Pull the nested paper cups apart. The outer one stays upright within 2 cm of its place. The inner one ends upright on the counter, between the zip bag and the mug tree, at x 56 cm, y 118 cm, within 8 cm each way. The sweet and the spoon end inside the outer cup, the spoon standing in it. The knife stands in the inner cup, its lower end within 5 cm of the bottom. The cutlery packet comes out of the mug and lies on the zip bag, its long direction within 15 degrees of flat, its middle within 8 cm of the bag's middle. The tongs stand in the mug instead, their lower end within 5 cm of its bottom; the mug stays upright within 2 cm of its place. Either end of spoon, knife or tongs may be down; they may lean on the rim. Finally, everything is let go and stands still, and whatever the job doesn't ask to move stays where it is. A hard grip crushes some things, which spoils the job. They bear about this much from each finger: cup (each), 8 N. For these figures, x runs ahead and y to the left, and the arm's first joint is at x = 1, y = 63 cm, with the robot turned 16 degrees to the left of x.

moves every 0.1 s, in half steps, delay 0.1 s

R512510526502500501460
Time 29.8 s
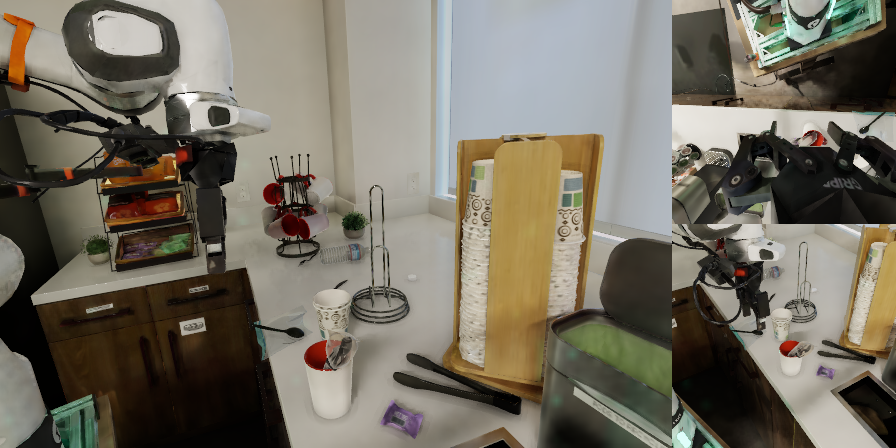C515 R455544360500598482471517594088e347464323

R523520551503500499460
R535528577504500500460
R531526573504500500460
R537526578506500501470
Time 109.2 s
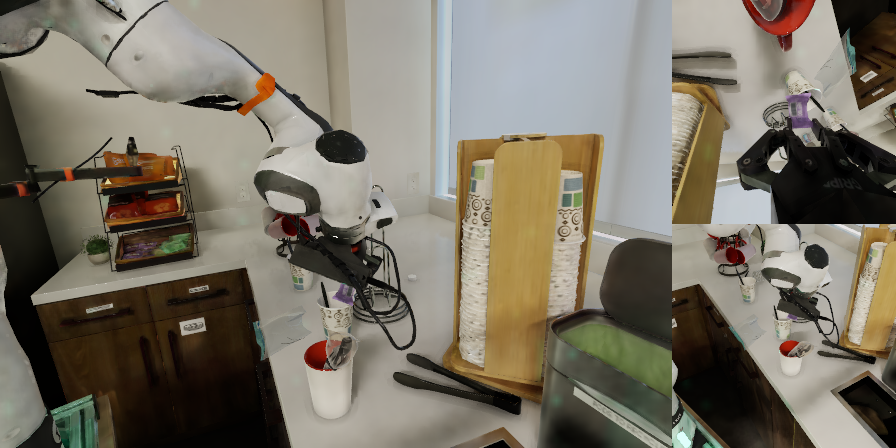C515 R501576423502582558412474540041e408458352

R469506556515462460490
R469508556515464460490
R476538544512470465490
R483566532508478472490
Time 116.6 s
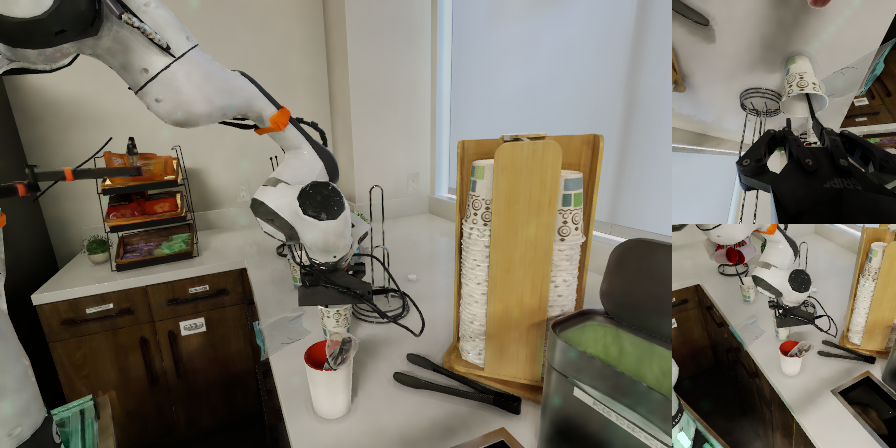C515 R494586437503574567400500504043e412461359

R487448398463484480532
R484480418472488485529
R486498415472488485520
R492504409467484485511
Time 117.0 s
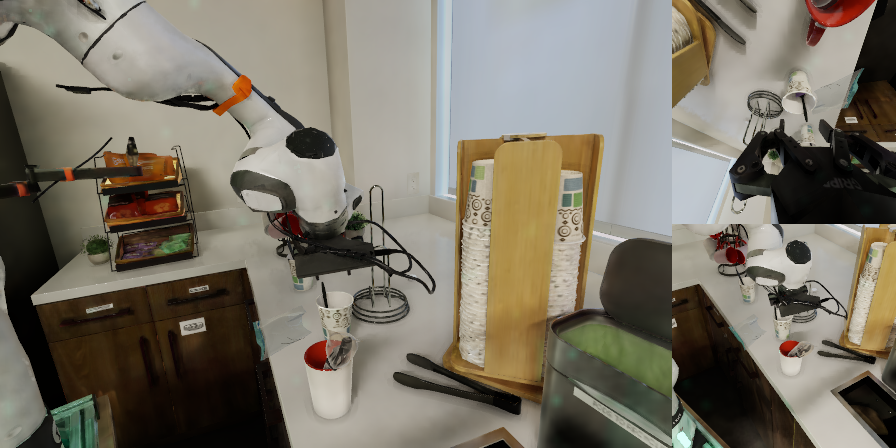C515 R492576426505583555401509495069e402456350

R497504423473488486500
R499498420470488484500
R500496411466486482500
R499496425473488486500
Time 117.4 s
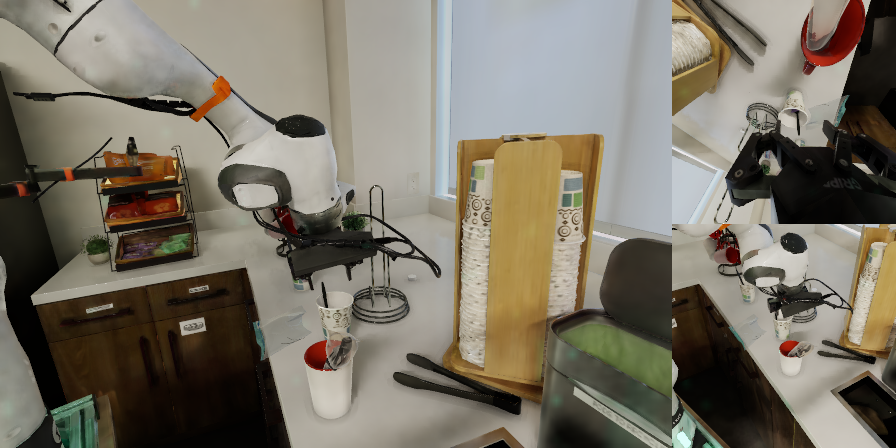C515 R491576415507591542402515485076e397454345

R498494419473488483500
R498494410469486481500
R501496426474488484500
R498496422473486483500
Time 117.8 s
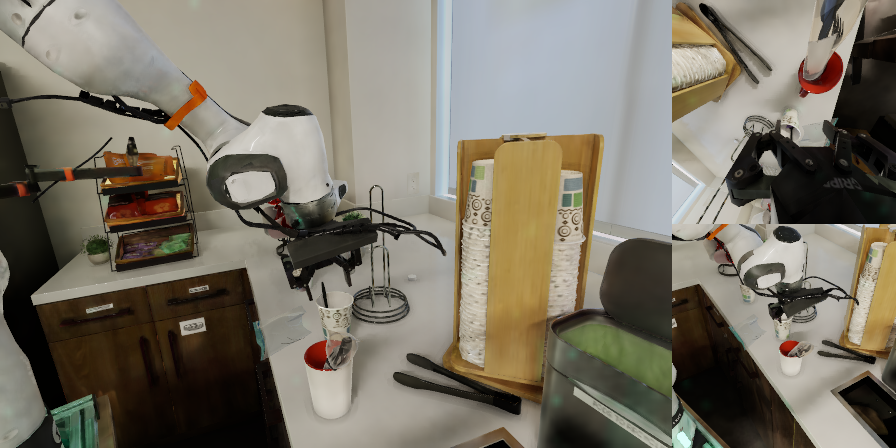C515 R491575403512595528405519475076e393454341

R499494413466484482500
R500496427472488485500
R498496426473488486500
R498494426473488486500
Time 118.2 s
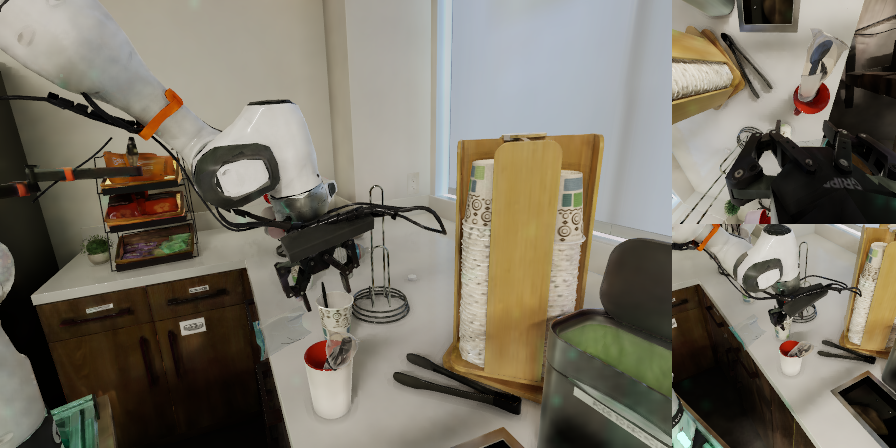C515 R491575393518597514409522464076e387453339

R499496425473488486500
R499496443481492489500
R500496451485494491500
R501496456486494492500
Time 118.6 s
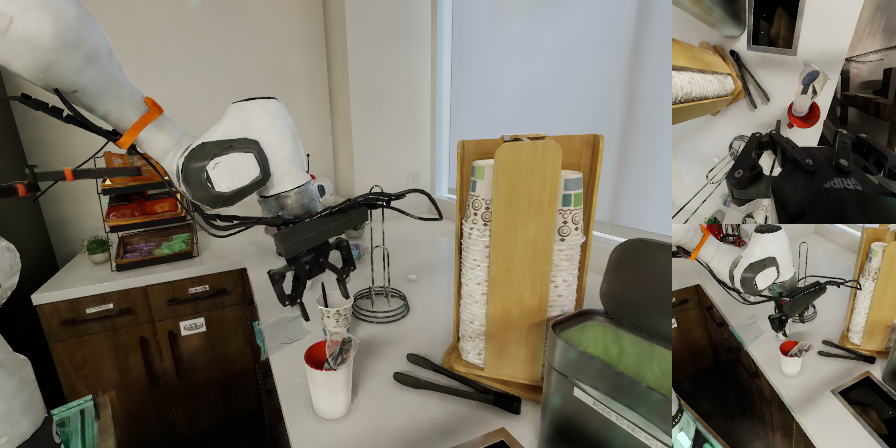C515 R490574384523597504413523456076e383453337

R503498457486496492500
R503498460488496493500
R503498464490496494500
R505498468490496494500
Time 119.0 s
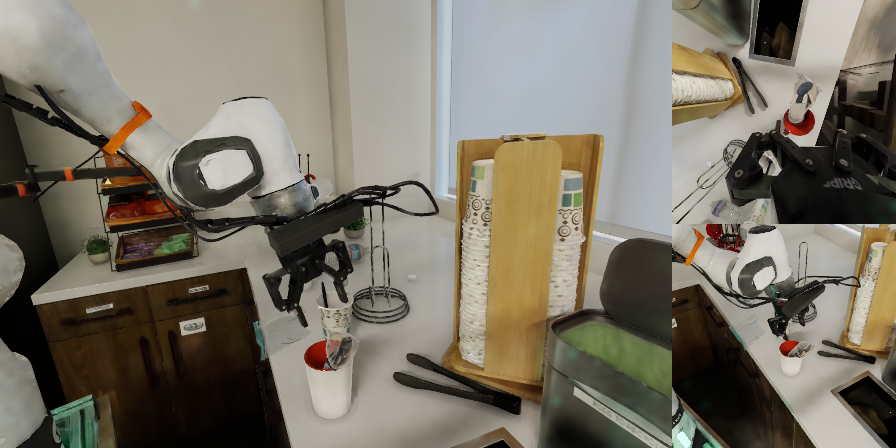C515 R489574380526596499416523451076e380453337

R504498470490498494500
R504498470490498494500
R505498473491498495500
R506498478495500497500
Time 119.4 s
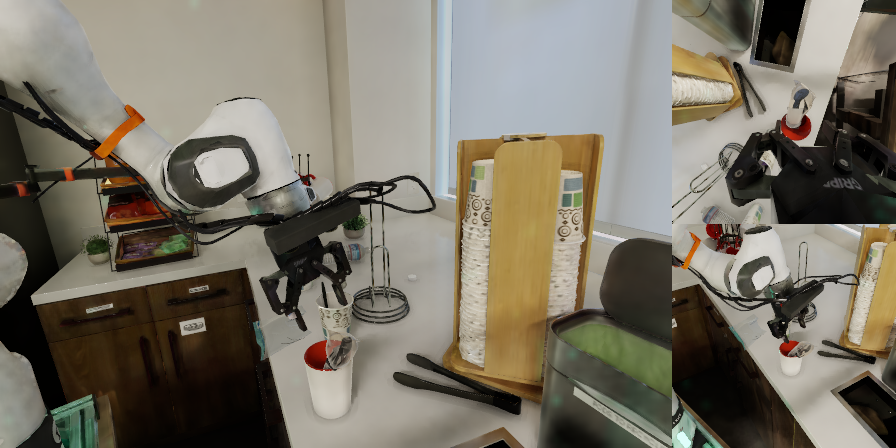C515 R489573377529596495417522449076e378453337

R508500484
R507500488
R507500488
R507500488
R507500488
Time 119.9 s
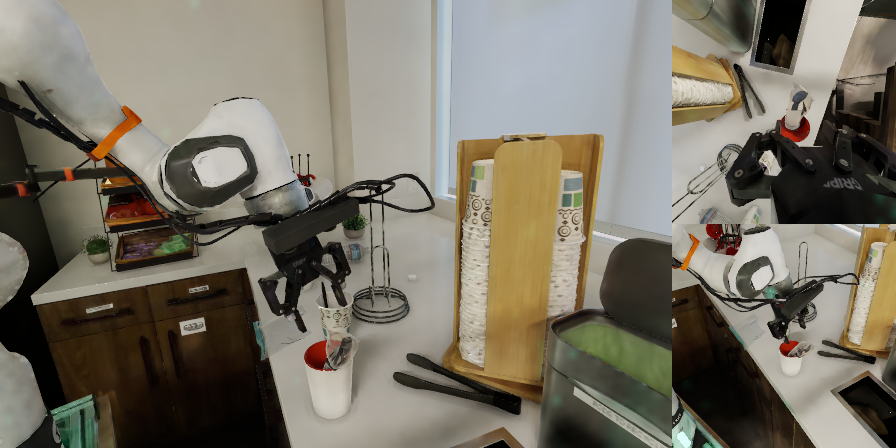C515 R489573376529595494418522448076e377453337

R506500490
R505500496
hold
hold
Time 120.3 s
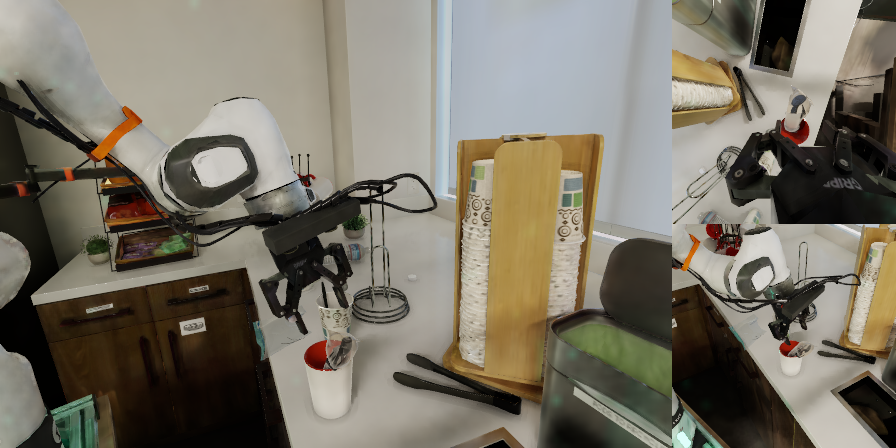C515 R490573374530595493417522448076e377453337

hold
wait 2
R510528499500498500500
R518550497
R518554497499496502500
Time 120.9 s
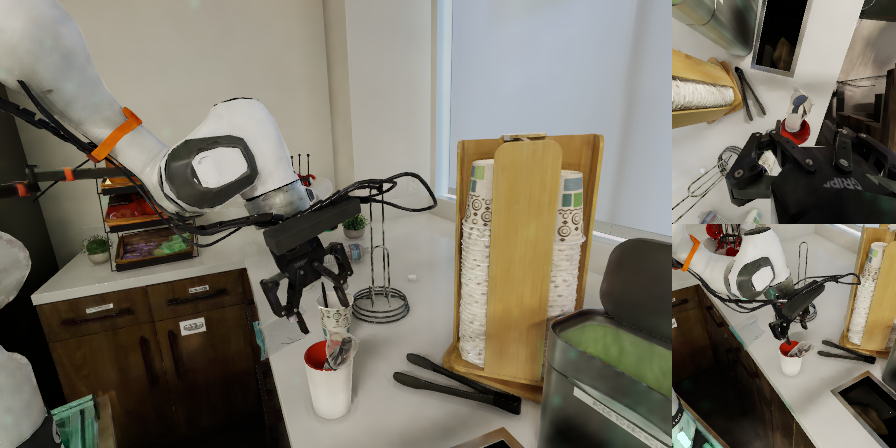C515 R491574374531595494418523448076e378453338

R518562497
R519556500501496503500
R520550502
R515536502
